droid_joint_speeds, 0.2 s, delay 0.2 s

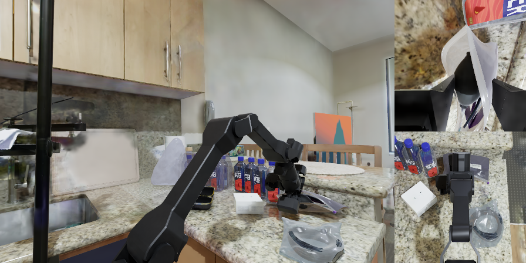R joints 2 135 105 -18 -5 -95, 607 34 56, 66 11 -74, 74 12 67, 40. Camera -113 -290 294, 63 78 2, 78 -63 -2

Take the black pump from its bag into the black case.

[-0.02, -0.20, -0.17, -0.03, -0.01, -0.01, 0.60]
